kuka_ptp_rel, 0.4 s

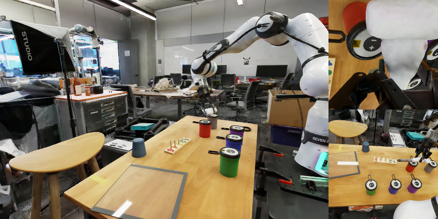R joints -43 33 19 -95 -1 96 -123, 487 -206 163, -42 34 -84, -91 -23 35, 47. Camera 251 832 426, 46 -86 -23, -88 -48 -1

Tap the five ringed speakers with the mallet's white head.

PTP_REL {A1 1.24, A2 -3.82, A3 2.25, A4 -6.69, A5 2.46, A6 4.82, A7 2.38}
GRIP(7.1)
